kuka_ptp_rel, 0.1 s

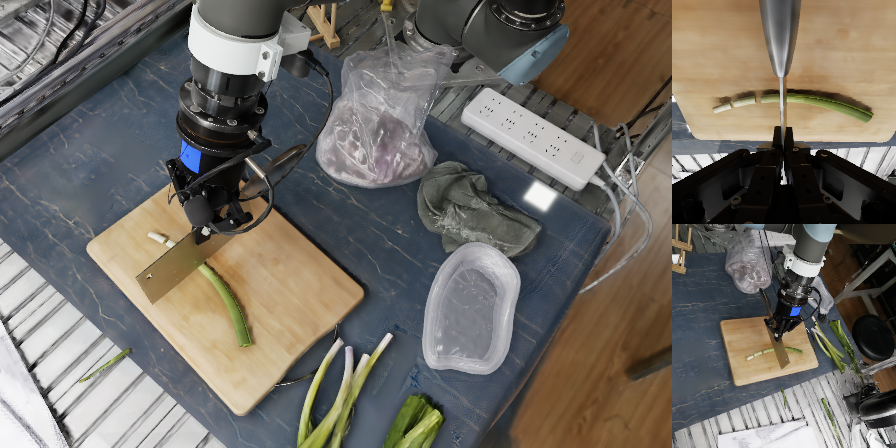R joints -12 -87 109 -130 -89 -184, 605 -10 112, 35 -3 -94, 10 100 0, 3. Camera 793 317 754, -41 -27 -87, -60 80 4

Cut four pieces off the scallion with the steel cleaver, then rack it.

PTP_REL {A1 -0.05, A2 0.03, A3 0.12, A4 -0.15, A5 0.02, A6 -0.05}
GRIP(0.2)
